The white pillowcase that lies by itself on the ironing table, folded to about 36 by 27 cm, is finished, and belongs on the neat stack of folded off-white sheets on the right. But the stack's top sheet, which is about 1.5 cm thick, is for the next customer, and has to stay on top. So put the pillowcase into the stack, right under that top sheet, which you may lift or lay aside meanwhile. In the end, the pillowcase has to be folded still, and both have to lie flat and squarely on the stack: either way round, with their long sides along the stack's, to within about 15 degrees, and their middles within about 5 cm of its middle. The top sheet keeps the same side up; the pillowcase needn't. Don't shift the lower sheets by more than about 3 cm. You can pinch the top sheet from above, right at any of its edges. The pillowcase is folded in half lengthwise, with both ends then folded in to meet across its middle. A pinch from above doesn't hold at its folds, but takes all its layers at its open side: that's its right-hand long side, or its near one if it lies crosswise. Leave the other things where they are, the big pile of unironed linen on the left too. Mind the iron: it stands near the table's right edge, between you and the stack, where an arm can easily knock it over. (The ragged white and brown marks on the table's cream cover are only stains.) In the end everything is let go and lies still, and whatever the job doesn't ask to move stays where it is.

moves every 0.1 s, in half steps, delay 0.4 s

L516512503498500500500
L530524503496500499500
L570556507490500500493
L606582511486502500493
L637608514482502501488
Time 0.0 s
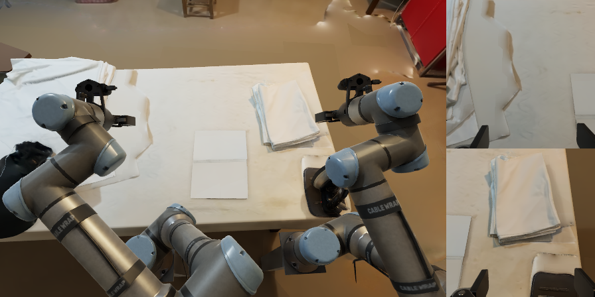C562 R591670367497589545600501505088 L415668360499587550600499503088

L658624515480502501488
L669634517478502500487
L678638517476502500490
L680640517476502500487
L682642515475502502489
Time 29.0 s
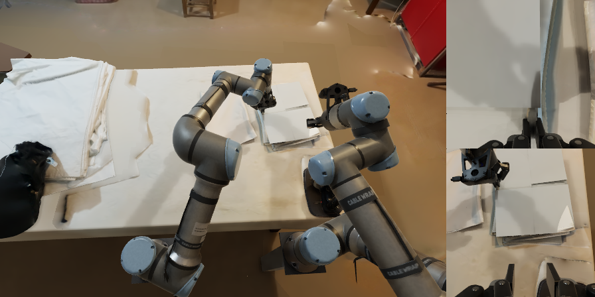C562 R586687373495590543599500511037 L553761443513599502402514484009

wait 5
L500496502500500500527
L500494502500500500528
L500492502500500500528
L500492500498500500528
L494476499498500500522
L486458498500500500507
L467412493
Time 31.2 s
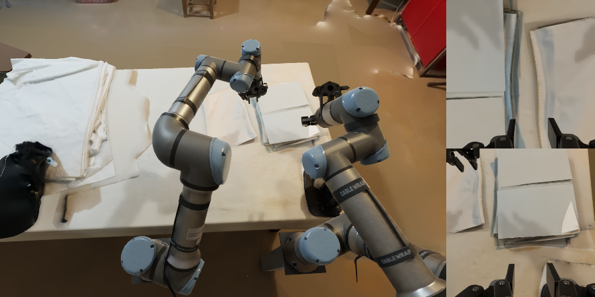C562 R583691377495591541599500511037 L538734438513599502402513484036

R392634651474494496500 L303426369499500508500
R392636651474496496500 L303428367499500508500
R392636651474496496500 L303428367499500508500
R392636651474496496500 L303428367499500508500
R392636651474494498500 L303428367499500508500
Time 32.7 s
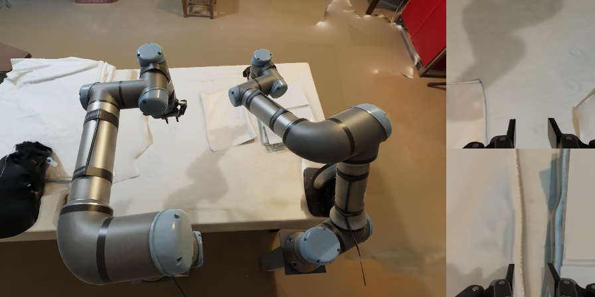C562 R538748442500600503598500520037 L450697383501600500401501483036

R492550509 L495500493
R495534505 L499502496
R498520502
R498512500
R498508500
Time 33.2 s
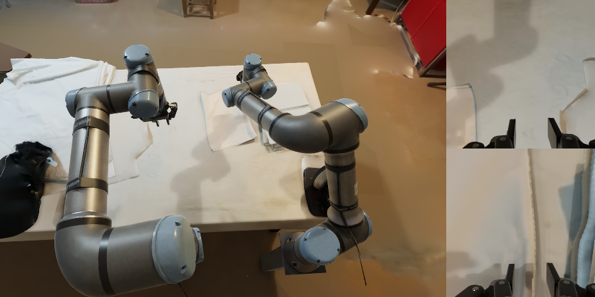C562 R532763449500600500598500520037 L444694378501600500401501483036

R498506498
R498506498
R500504498
hold
hold
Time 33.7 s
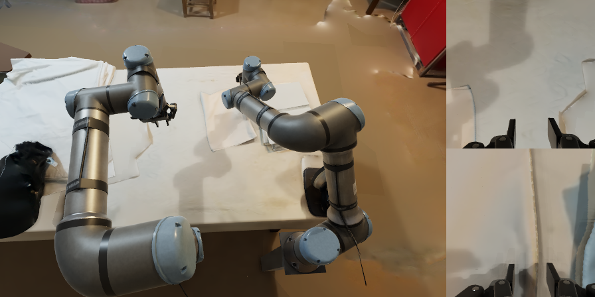C562 R532765450500600500598500520037 L444695378500600499401500483036

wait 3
R502500502
R502502502500498500500
R504504503
R504504503500496500500
R504504503
R504506503
R504506501
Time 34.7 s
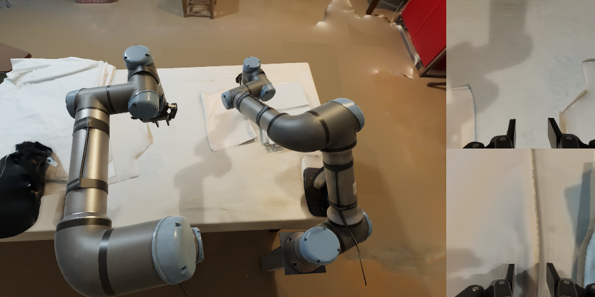C562 R532766450500600500598500521037 L444695378500600499401500483036

R504508501
R502508500
R502508500
R502508500
R502508500
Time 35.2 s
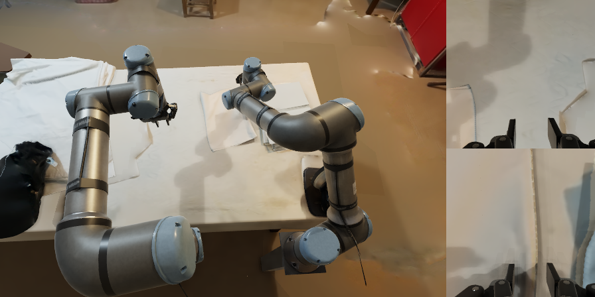C562 R533767450500600500598500522037 L444695378500600500401500483036

R502508500
R502508500
R500508500
R500508500
R500510500
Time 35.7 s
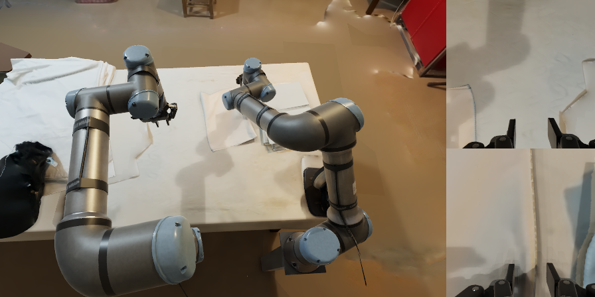C562 R533768450500600500597500522037 L444695378500600500401500483036

R500510500
R500508500
R500508500
R500508500
R500500500
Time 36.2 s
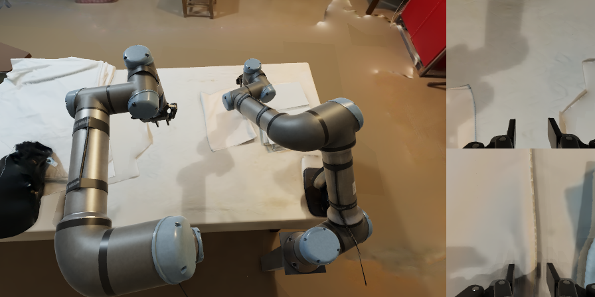C562 R533769450500600500597500522037 L444695378501600500401500483036

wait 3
R500500500500500500464
R500500500500500500464
R500500500500500500464
hold
R502500500500500500477
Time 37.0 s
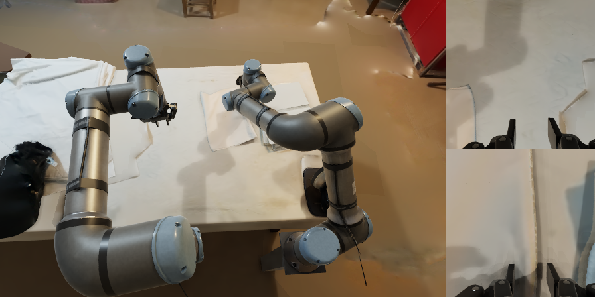C562 R533770450500600500597500522037 L444695378501600500401500483036

R500498498500500500485
R499500496500500500492
R500500498500500500492
R500500498500500500492
hold
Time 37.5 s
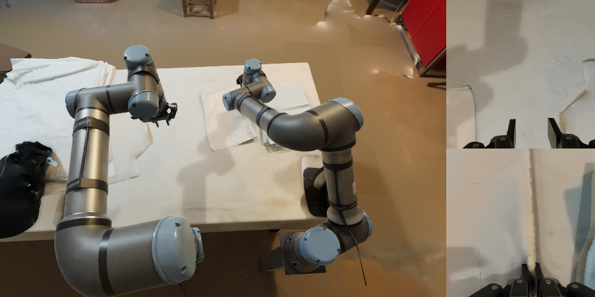C562 R533769450500600501597500522009 L444695378501600500401500483036

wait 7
R502480498
R506462501
R516416503
R525372506
R548342506
R566326503
R606340497500504500492
R639358490
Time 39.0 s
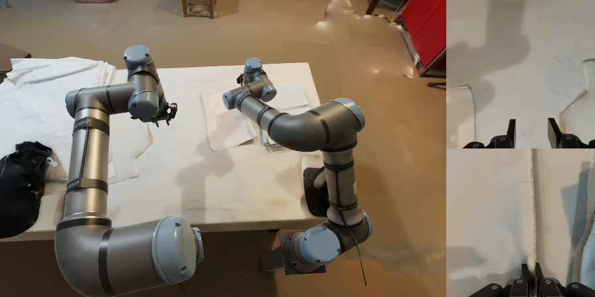C562 R534766450500600500597500522009 L444695378501600500401500483036

R670390487500508500492
R691416484500510500492
R703446486500510500492
R710470490500508500492
R709496500
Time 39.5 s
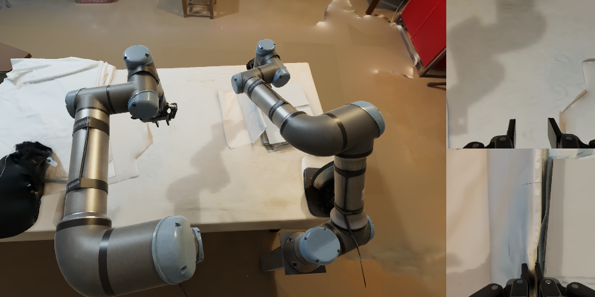C562 R546743450500600500598500521009 L444695378501600500401500483036

R707516509
R696534516
R689548523
R663562522
R638568522
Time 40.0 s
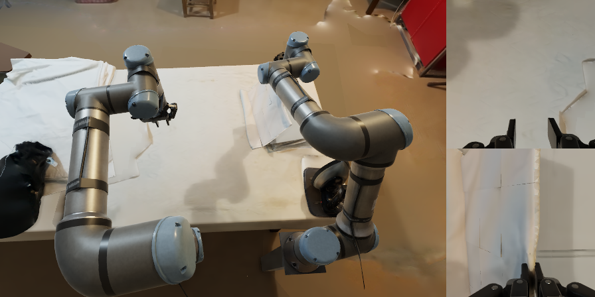C562 R576736449500600500599500517009 L444695378501600500401500483036

R611578518
R590586517
R567580513
R551572508
R534552505
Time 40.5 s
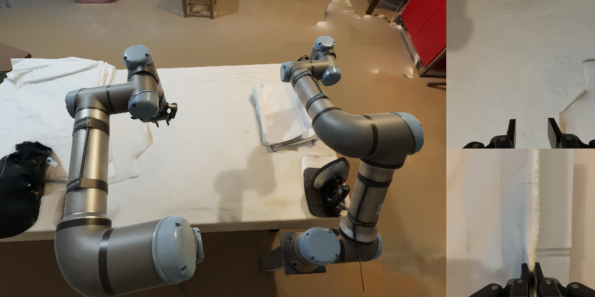C562 R601742451500600500599500517009 L444695378501600500401500483036

R520534503
R512520502
R506510501
R504506501
hold
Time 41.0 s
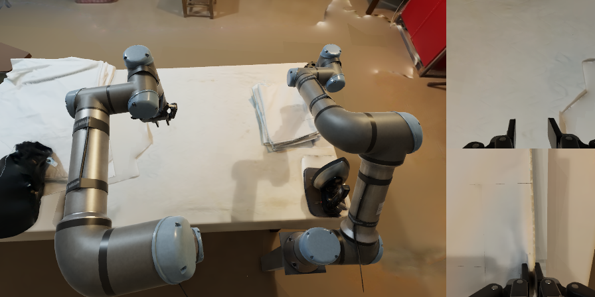C562 R612753453500600500599500517009 L444695378501600500401500483036

hold
hold
hold
hold
R498498500500500500528
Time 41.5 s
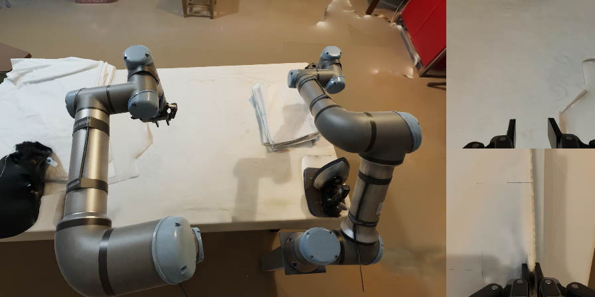C562 R613755453500600500599500517009 L444695378500600500401500483036

R498496500500500500528
R498494500500500500528
R498490500500500500528
R498474500500500500517
R500456502
R500408500
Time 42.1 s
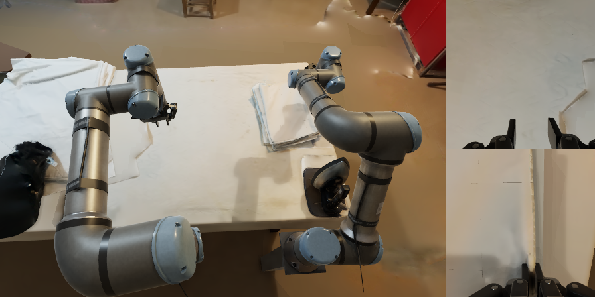C562 R614755453500600500599500517015 L444695378500600500401500483036

R498370498
R493340470506500501500
R487324443510500502500
R477328403520500503507
R469340369528500504507
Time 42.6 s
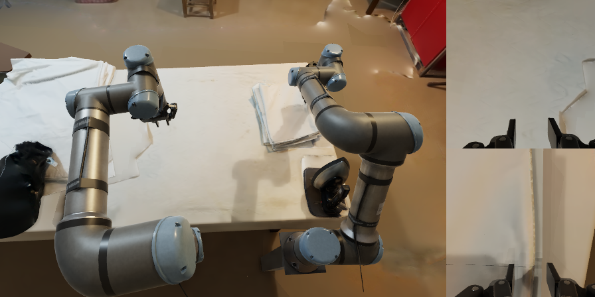C562 R613751453500600499599500517037 L444695378500600500401500483036

R463356342534500505511
R459366327538500506511
R457374317539500506510
R456380312541500507509
R456384310541500509509
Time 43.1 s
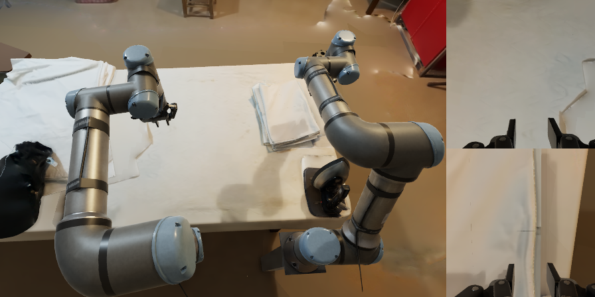C562 R612729445499600504599500517037 L444695378500600500401500483036

R456386310539500508509
R459396327535500508508
R463406344534500505507
R471428378526500504505
R479446407520500503500
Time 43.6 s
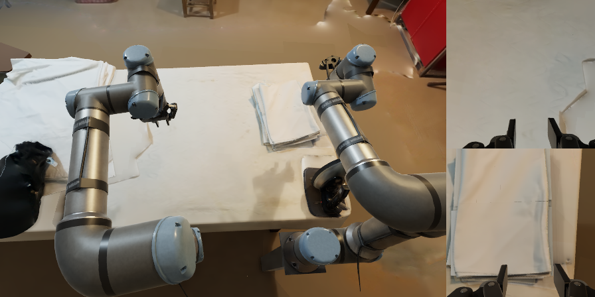C562 R605709419496597524599500517052 L444695378500600500401500483036

R487464441514500502500
R492478464508500501500
R495488481
R497494491
R499496496
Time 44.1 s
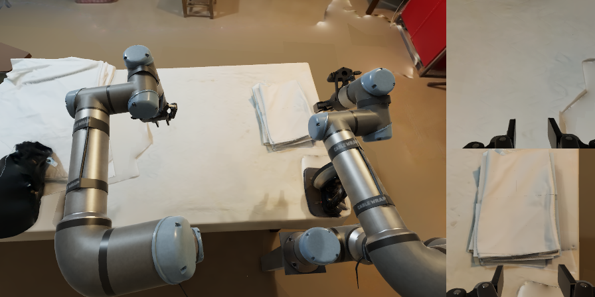C562 R600694395493591541599500517060 L444695378500600500401500483036

hold
hold
hold
hold
hold
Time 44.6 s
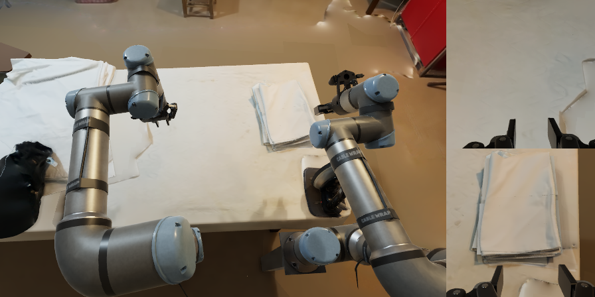C562 R599692391493590543599500517061 L444695378500600500401500483036

hold
hold
hold
hold
hold
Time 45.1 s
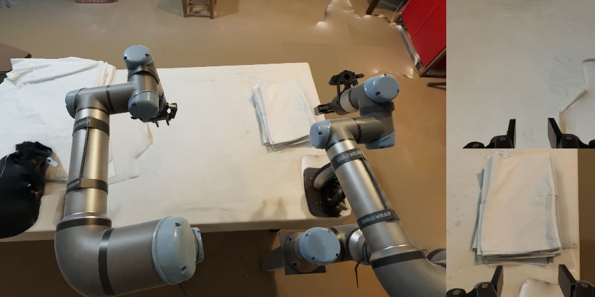C562 R599692391493590543599500517061 L444695378500600500401500483036

hold
hold
hold
hold
hold
